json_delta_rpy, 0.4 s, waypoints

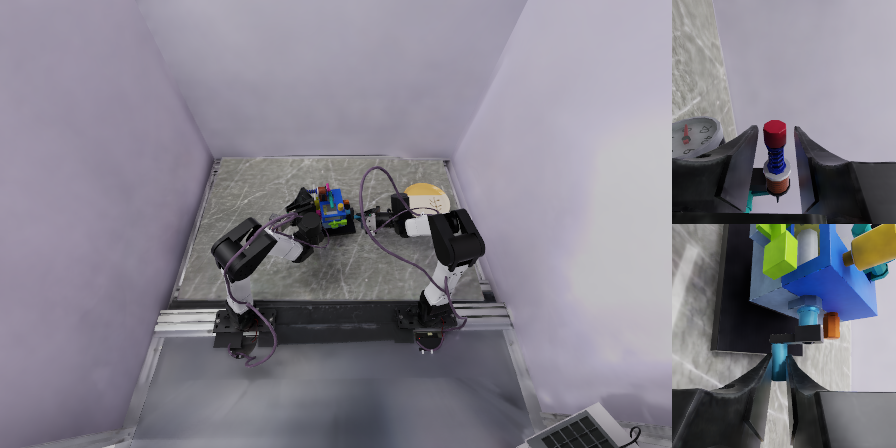R 372 -94 74, 25 91 -34, 66 10 75, 14. L 397 119 187, 89 45 1, 1 -3 100, 38. Camera -196 22 937, 53 -3 -85, -2 -100 2

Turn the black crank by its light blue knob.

{"right": {"position": {"x": 35.5, "y": 6.0, "z": 25.4}, "rotation": {"roll": 1.8, "pitch": -11.3, "yaw": 0.5}, "grip": 0.00}, "left": {"position": {"x": 0.0, "y": 0.0, "z": -0.1}, "rotation": {"roll": -0.1, "pitch": 0.0, "yaw": 0.0}}}
